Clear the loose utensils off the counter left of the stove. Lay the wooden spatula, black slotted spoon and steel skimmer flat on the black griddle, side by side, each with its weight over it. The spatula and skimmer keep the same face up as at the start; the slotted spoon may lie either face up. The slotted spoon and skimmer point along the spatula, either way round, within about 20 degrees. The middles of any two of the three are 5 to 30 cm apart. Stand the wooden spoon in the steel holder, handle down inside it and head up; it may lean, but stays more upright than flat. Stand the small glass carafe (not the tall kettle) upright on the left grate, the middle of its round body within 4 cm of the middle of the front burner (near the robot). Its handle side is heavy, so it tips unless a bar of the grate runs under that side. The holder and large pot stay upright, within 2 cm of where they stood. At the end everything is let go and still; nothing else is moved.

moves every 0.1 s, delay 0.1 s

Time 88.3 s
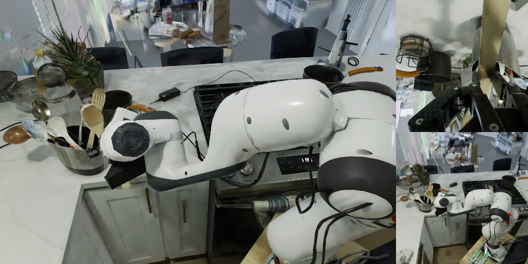C541 R425640395454563563419501441022e559566318

R476473500504500505490
R477473500504501504490
R478473501503501504490
R481474502503501504490
R483475503503501505490
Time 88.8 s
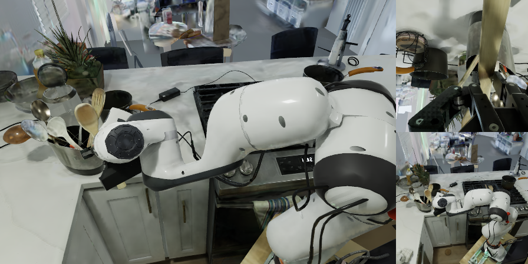C541 R422638394453562563420501440022e558566320

R485476504502501504490
R486477503502501504490
R486477503502501504490
R487477503502501504490
R488480502502501504490
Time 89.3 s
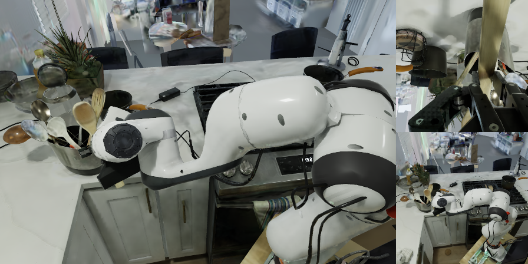C541 R421637394453561564420501440022e557566320

R492486501501501503490
R495494501
R498499500
hold
hold
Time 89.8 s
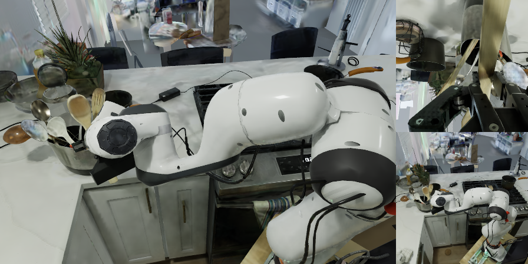C541 R418632395451559565420499441022e557566321

hold
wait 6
R499494504505500502490
R496488509509501505490
R492479514515501510490
R489472518518501513490
